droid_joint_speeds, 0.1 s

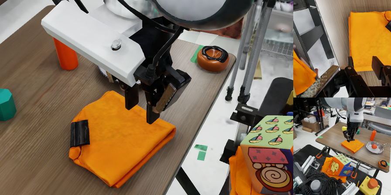R joints -14 12 14 -143 -7 155 109, 470 11 106, 1 0 -100, 98 -22 1, 37. Camera 247 392 536, 36 -64 -68, -87 -49 0

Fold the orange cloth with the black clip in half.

[0.12, 0.42, -0.17, 0.04, -0.24, 0.35, 0.12, 0.59]
